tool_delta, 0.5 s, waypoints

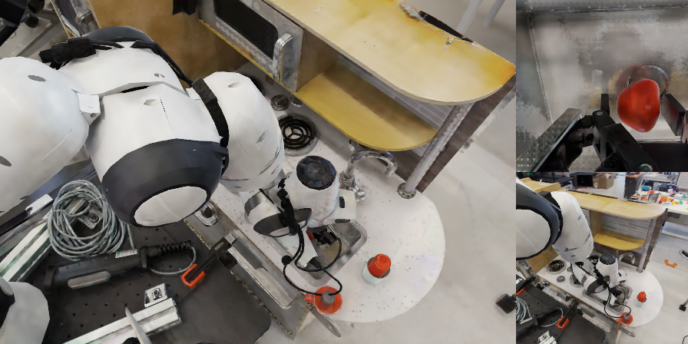R 127 943 370, 6 100 5, -67 0 74, 54. Camera 897, 0 87 50, 100 0 0

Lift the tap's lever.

R486494422500491499501
